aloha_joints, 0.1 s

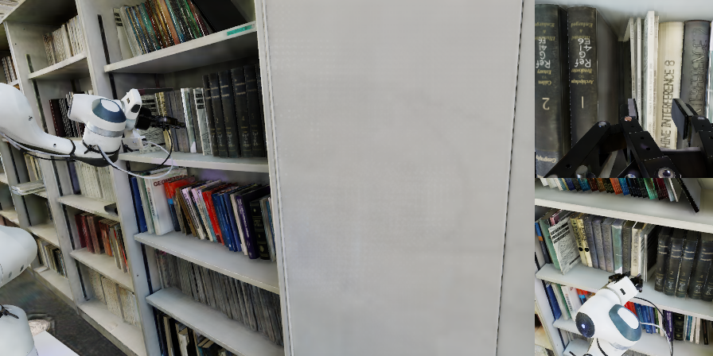R joints -56 -33 55 -129 -35 183 61, 646 119 560, 94 -19 -27, 19 98 -5, 39. Camera -129 -823 613, 78 58 -22, 58 -81 -9
[-0.978, -0.580, 0.964, -2.255, -0.603, 3.202, 1.057, 0.44]

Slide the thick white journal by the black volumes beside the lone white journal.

[-1.234, -0.519, 1.184, -2.108, -0.605, 3.220, 1.081, 0.31]
